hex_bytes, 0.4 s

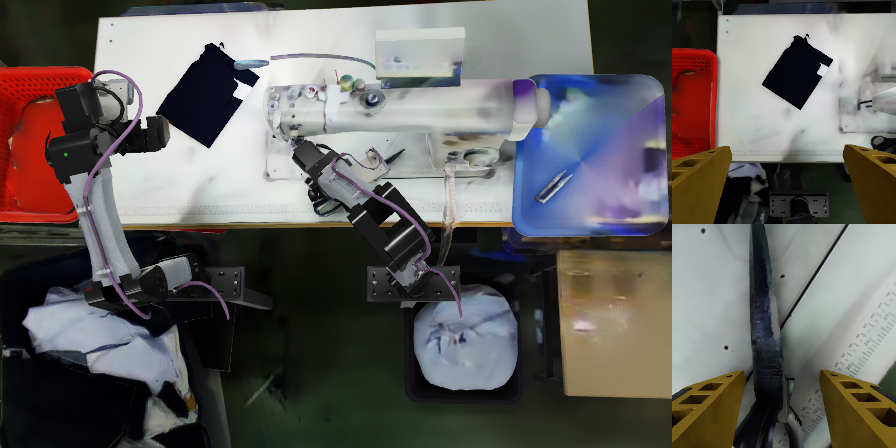R -72 1344 346, 29 94 18, 54 0 -84, 62. L -491 1055 400, -1 88 48, 100 1 1, 93. Camera 1679, -9 98 19, 100 9 0

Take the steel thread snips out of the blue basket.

8028007EB800800800568800800800800800800000
